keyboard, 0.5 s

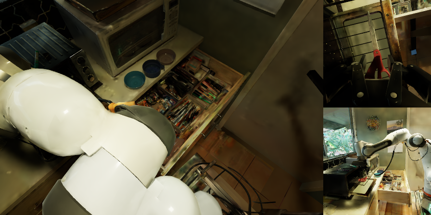R -416 599 360, 17 98 12, 57 0 -82, 46. Camera 1027, -1 87 49, 100 1 0

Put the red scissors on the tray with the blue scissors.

> d7 f37 w3
